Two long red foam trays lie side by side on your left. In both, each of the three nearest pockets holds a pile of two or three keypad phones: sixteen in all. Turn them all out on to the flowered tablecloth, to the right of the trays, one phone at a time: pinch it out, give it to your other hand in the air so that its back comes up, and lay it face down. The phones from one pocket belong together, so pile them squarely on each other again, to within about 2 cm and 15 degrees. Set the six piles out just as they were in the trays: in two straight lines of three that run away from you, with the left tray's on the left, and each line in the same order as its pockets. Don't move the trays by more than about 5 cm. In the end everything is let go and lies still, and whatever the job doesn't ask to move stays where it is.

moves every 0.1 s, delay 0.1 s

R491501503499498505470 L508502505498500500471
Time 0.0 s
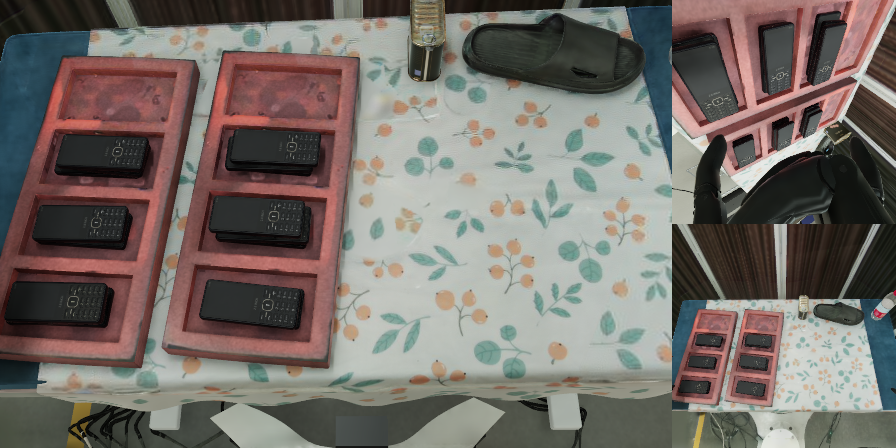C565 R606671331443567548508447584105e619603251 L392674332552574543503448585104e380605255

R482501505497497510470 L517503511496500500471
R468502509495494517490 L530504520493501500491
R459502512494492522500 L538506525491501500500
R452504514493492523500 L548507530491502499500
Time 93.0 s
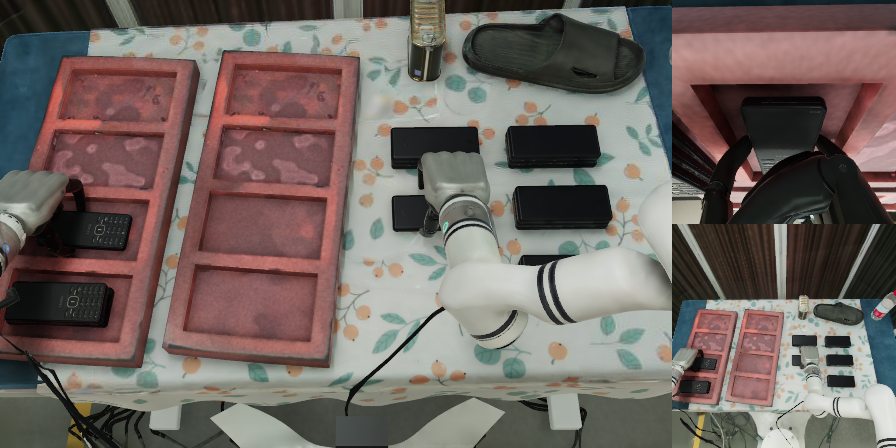C565 R522718358441581501502499600065e572630301 L398716353550587495510500599054e391633255

R503480498499500522500 L502501501500500500493
R506479498499500523500 L502495501500500500493
R505479498500500523500 L502489500
R505480496500500522500 L511477500500500494490
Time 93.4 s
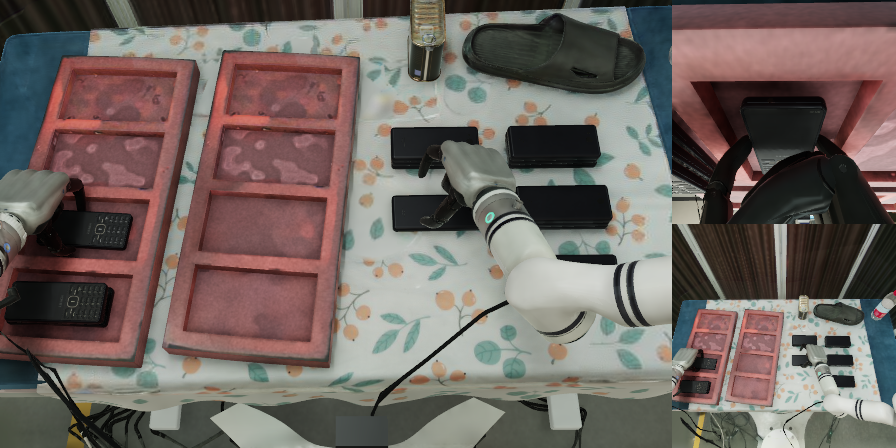C565 R521709358416555501501500600065e587628295 L399714353549587495510500599054e389631255

R505480496500500521500 L520468500499500488490
R504480496500500521500 L538466500499500481490
R504481496500500520500 L553468501499500476490
R504482496499500520500 L564473501499501474490
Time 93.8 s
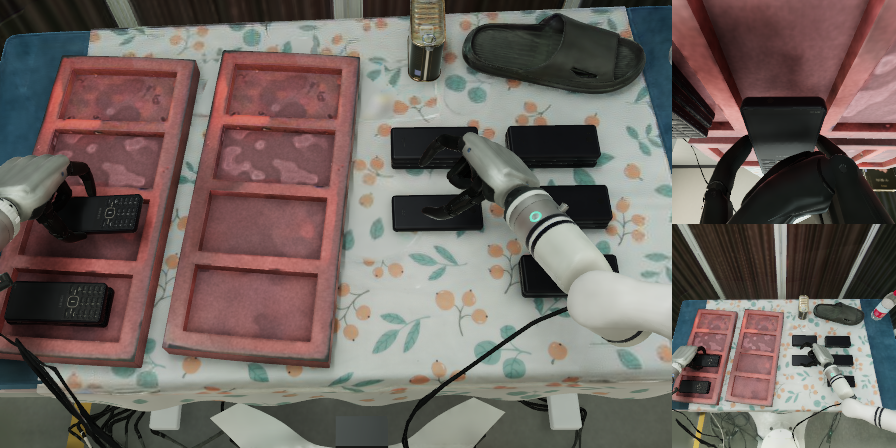C565 R521699356403524501501500600065e597630284 L413702353571570494508500600054e386624255

R502481496500500520500 L565476501500500474490
R501482496500500518500 L566480500499500473490
R498483495500500518500 L567481499499500472490
R495483495501500518500 L567483499499500473490
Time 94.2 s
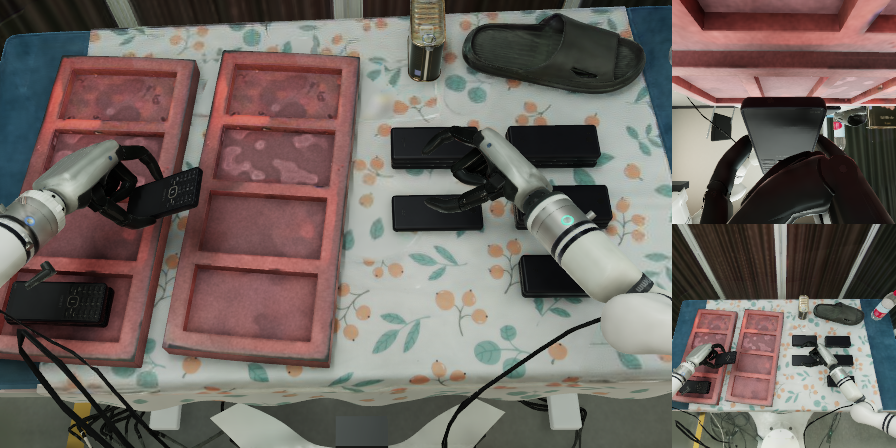C565 R521690355400493501501501600065e600633277 L438694353592539495506499600054e387627257

R493483495501500518500 L569484500499500473490
R489485495501500518500 L570485500499500472490
R486485495501500517500 L569485500499499472490e532539499
R481487495501499517500 L569487499499499472490e539541498
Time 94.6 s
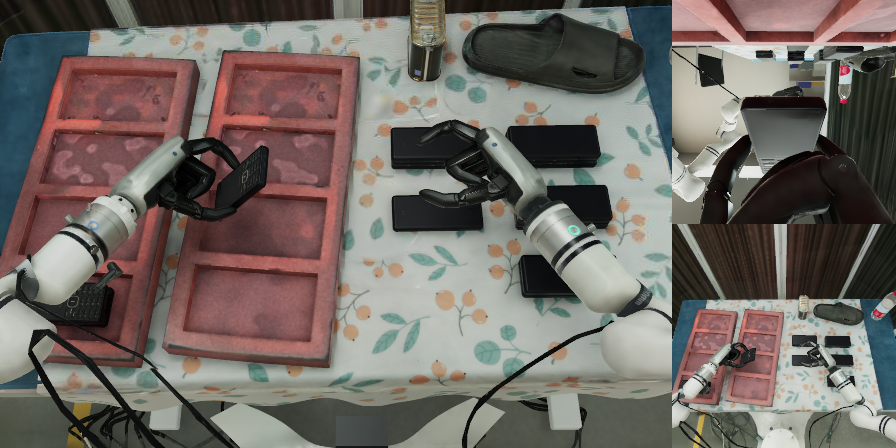C565 R518683353406467502502501600065e597638276 L465688353600500496504499600054e397638258

R479488496501499517500 L568488499500499474490
R476493497500499513500 L562490499499499473490
R475495497500500510500 L559489499499500472490
R476496498500500505500 L546493499499500478490
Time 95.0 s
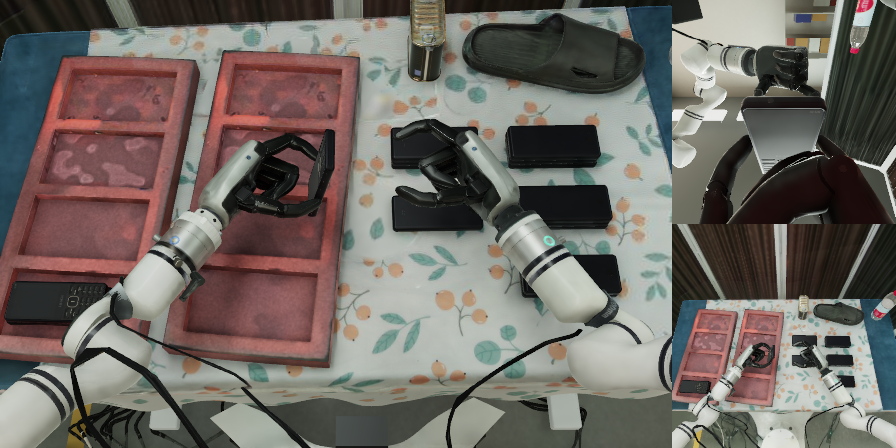C565 R509679352414449502501501600065e591643277 L490685353593463498501499600054e412651259

R478496499 L535494499500500483490
R484497500 L518495500500500491490
R487498499 L507497499
R493499500 L501496500
